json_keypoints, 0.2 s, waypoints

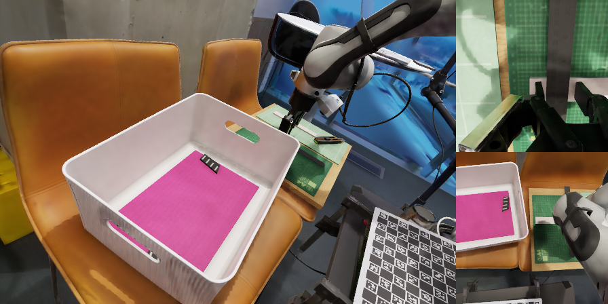R 608 -279 48, 0 2 -100, -1 100 2, 41. Camera 455 442 440, 33 -73 -60, -77 -57 27
{"arm": {"points": [607.8, -281.9, 167.7, 607.9, -309.8, 47.0, 607.3, -249.0, 48.3]}}

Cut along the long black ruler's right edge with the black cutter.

{"arm": {"points": [609.7, -283.3, 179.0, 607.2, -312.6, 58.8, 604.1, -252.0, 59.4]}}
